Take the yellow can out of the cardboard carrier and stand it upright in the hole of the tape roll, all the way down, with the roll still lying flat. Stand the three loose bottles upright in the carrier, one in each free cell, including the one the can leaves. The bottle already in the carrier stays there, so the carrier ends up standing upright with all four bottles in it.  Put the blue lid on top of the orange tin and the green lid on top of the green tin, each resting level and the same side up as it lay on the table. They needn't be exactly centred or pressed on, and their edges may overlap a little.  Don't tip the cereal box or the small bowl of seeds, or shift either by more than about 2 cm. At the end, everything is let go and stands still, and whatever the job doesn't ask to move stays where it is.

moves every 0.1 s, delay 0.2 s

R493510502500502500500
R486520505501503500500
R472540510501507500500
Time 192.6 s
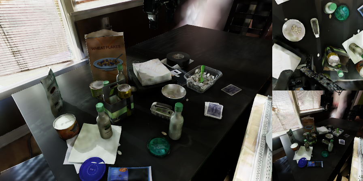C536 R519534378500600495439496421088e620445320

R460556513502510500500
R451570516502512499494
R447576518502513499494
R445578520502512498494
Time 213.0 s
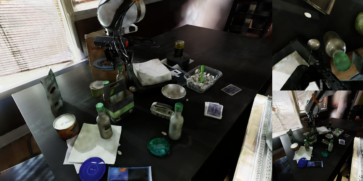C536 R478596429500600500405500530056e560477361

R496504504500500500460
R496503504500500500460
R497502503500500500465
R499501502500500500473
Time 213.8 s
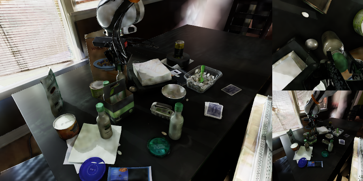C536 R477597430499600500405499530027e560478361

R502501500
R502501500
R502501500
R502501500
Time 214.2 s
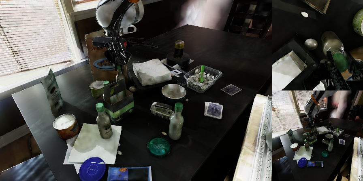C536 R477597430500600500405500530027e560479362

R502489499500498499490
R502478499500497500490
R502456497500487500490
R501434494500477500490
R502414483501466500490
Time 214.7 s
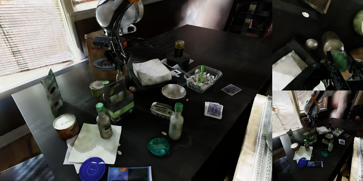C536 R477596430500600499405500530027e559479362

R503403473501459501490
R504406456501456501490
R506415443501455501490
R510431437501461500490
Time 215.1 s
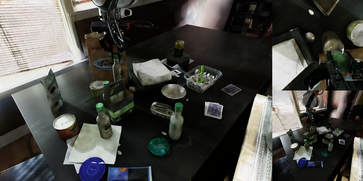C536 R475581428500600499400500504027e563473359

R513443435501466500490
R515458446502469499490
R516468458502469499490
R516479474503478499490
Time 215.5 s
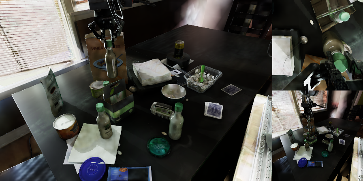C536 R472559413499600497406498466027e571463352

R516486487503486500490
R515490494503492500490
R513490496503494500490
R511489497503495500490
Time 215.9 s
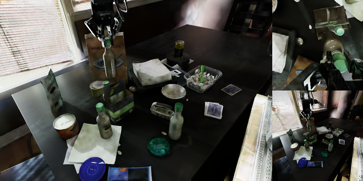C536 R472554403500600497415498447027e575459348

R510488498503496501490
R509488497503497501490
R507491497
R503495498
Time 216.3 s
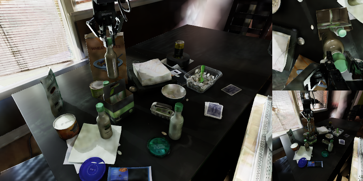C536 R474553403500600498417499444027e576458347

hold
R498502501
R497503502
R497503502
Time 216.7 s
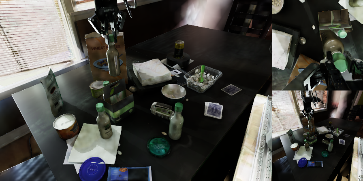C536 R476551402500600500418500443027e579456346

R497501502
R497501502
R497501502
R497501502
R497501502
R497501501
R497500501
R497500501
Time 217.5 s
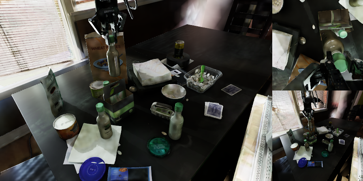C536 R476551402499600500418499443027e579456346

R497499501
R498499501
hold
hold
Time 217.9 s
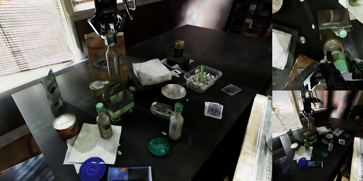C536 R475551402499600500418499443026e578457346

hold
R502500499
R502500499
R499509502500495501490
R496518504500491503490
R496526502500492503490
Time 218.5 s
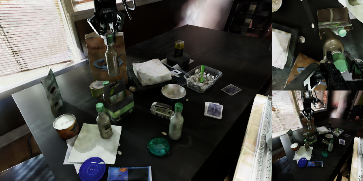C536 R475551403499600500418499442026e578457346

R498530498500494503490
R501531494500497502490
R503528491
R503525492
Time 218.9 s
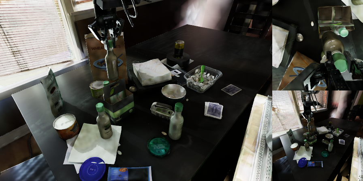C536 R474557404498600500422499438026e576458348

R503522494
R503521496
R503522497
R503522497
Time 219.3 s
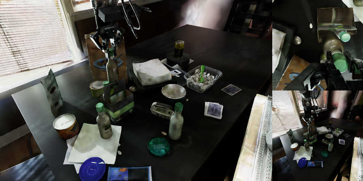C536 R474565402498600500423498437026e575459348

R503523497
R503529498
R505540498
R506554497
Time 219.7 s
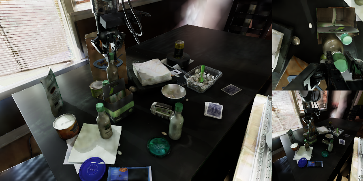C536 R473569402497600500423498437026e574460349

R508567497
R510580495
R513593494498499497490
R516598491497499496490
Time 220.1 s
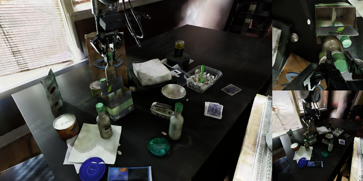C536 R471570404493600502423496437027e573460349

R520604488497499495490
R522604485496499494490
R524603483495498493490
R525603482495498492490
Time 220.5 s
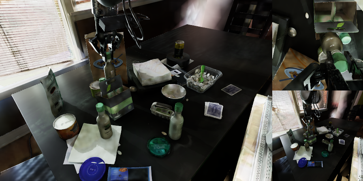C536 R469570407490599504422495437027e573461350

R525603481495498492490
R525603481495499492490
R525603481495499492490
R525603481495499492490
R526603481495499492490
R526603481495499492490
R526603481495499492490
R526603480495499492490
R526603480495499492490
R526603480495499492490
R527603480495499491490
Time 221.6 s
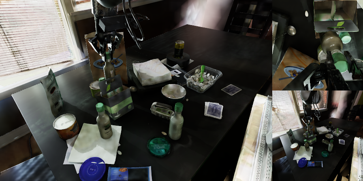C536 R469570407489599505423494437027e573461350

R500500500500500500490
hold
R501498499
R501498498
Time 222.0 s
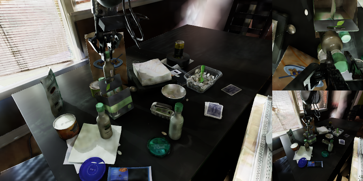C536 R468570408488599505423494437027e573461350

R501499498
R501499498
R502499498
R502500498
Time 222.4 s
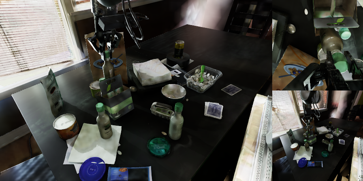C536 R468569408488599506423494437027e573461350

R502500498
R502500498
R502500498
R502500499
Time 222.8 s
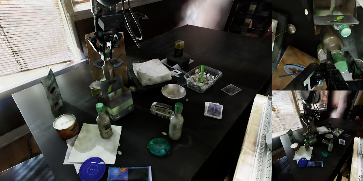C536 R468569408488599505423494437027e573461350

R501500499
hold
hold
R503496498
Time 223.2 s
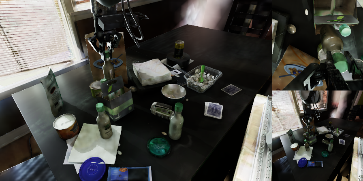C536 R468569408489599506423495437027e573461350

R505491497
R506486496501500499490
R507482495
R508475494
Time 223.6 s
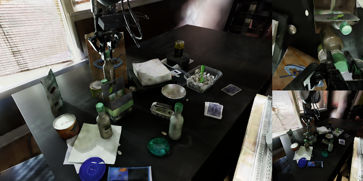C536 R468569408489599505422495437027e573461349

R509469494503499499490
R512463493503499499490
R514460492504499498490
R517463492504500498490
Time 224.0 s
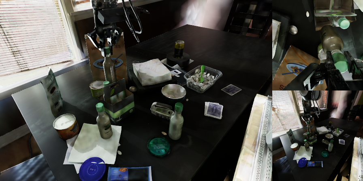C536 R469563406490599505423495437027e575459348

R519469492504500499490
R516480495504501499490
R514490497504501499490
R511496499504501499490
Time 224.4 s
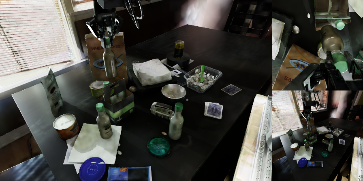C536 R472553404490599505423496436027e579456345

R509499500503501499490
R507499500503501499490
R506498501503501499490
R505497500503501500490
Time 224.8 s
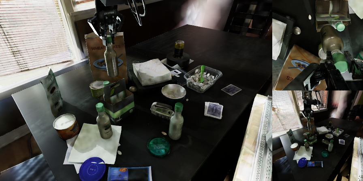C536 R473552403491599506424496436027e581455344

R503497500
R501498499
hold
R497500500
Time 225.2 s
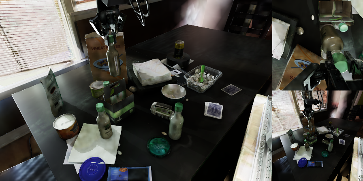C536 R475552403492599508423499436027e582454343

R497501501
R497501501
R498501501
R498501501
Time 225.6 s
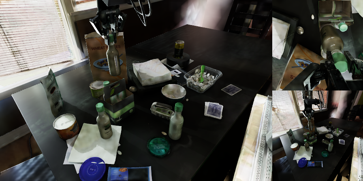C536 R475551403491599509423499436027e583454343

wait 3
R499511502500501501490
R499521502
R501528498
R502531495
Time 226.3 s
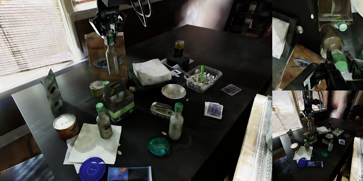C536 R475551403490599509423498436027e583454343

R502530494
R502527494
R501524496
R501522498
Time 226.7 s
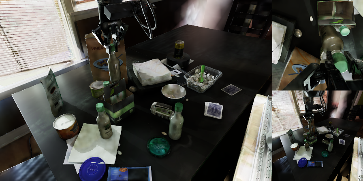C536 R475561402490599509423498437027e581454344

R500522500
R500522501
R500522501
R500523501
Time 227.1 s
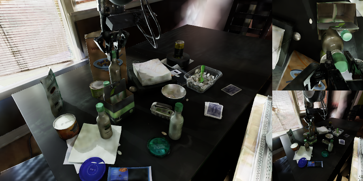C536 R476566401490599509423497437027e580455344

R499528502
R499534503
R499541504
R499547505
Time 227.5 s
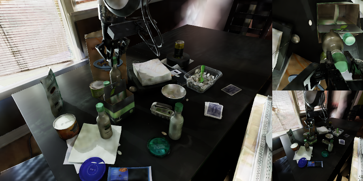C536 R476574401490599509423497437027e577457346

R500549505
R500550506
R500541506
R501532505
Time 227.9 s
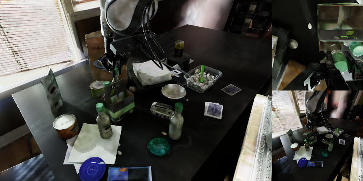C536 R476587401490599508423497436027e572461348

R501518505
R501508505
R501501505
R501501505
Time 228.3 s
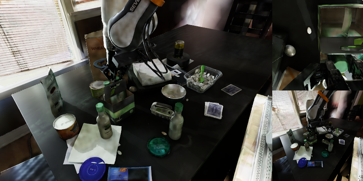C536 R476596401490599508423497436027e568465351

R501501505
R501501504
R500501504
hold
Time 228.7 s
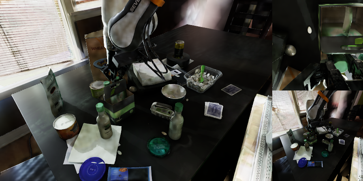C536 R476596401490599508423497437027e568465351

R498501500
R498501499
R498501499
R498501499
R498501499
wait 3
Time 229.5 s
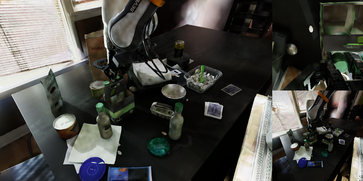C536 R476596402490599509423498437027e568465351

hold
R501501499500500500514
R501501499500501500514
R501501499500501500514
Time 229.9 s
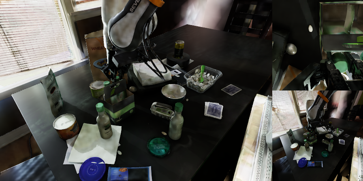C536 R476596402490599509423498437027e568465351

R501500499500500500508
hold
R502499501
R502499501
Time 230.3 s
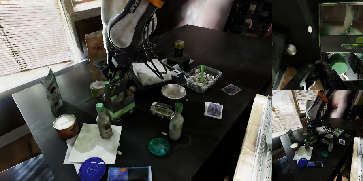C536 R476597402490599509422498437040e568465351

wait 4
R501489500
R501479500
R500464499499498500500
R501452497499496499500
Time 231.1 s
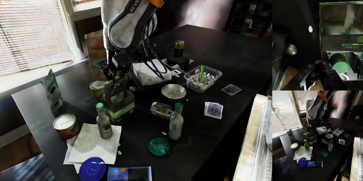C536 R476596402490599509422498437040e568465351

R497444488498491498508
R492442478498487498508
R480461460497484498513
R471481447497483497506
